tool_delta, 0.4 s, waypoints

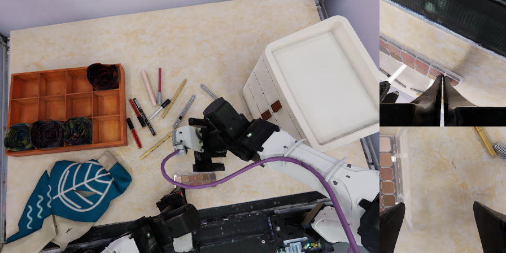R 36 706 102, -60 80 -6, -10 0 100, 88. L -25 745 -15, 33 88 32, -85 43 -31, 0. Camera 764, 0 97 23, 100 0 0

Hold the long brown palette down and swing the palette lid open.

R499499502501499500501 L504510500497501500500
